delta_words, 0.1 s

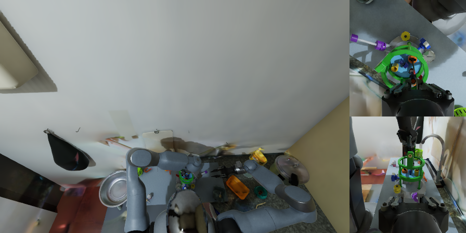R 293 1091 417, -87 50 1, 0 0 100, 33. L 64 1080 425, -16 97 20, -78 0 -63, 13. Camera 1313, 0 72 70, 100 1 0

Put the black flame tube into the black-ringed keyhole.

R down 1 tipaway 0 open 1 L down 2 near 1 tipright 1 close 13
